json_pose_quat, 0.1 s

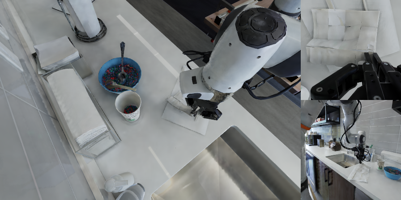R 600 138 249, 1 -2 -100, -20 98 -2, 9. Camera 837 218 739, -24 -37 -90, -83 55 0
{"arm": {"position": [0.600, 0.138, 0.249], "rotation": [0.005, -0.101, 0.995, -0.011], "gripper": 0.009}}

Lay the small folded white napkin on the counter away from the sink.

{"arm": {"position": [0.592, 0.141, 0.247], "rotation": [-0.002, -0.096, 0.995, 0.000], "gripper": 0.000}}
